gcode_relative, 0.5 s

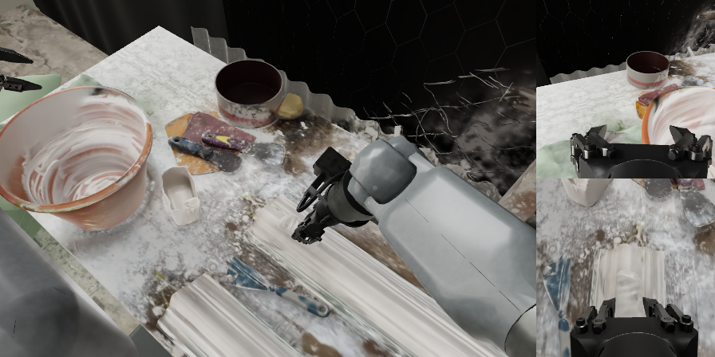R 425 -100 63, -1 38 -92, 100 5 1, 41. L 286 452 239, 74 -31 -60, -36 -93 3, 89. Camera 102 -282 755, 44 36 -82, 63 -77 0

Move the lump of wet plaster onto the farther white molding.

T1 G91 G1 X0.1 Y-209.1 Z11.1 A-0.3 B-0.3 C-0.3 S39.2
